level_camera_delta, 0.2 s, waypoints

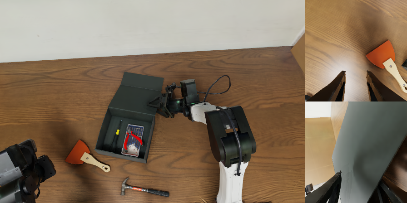R -6 813 395, -91 40 15, 38 92 -11, 49. L -368 714 130, -24 87 43, 88 0 48, 28. Camera 870, 0 89 46, 100 0 0

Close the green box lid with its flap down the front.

R501450498532490496501 L500500500500500500499
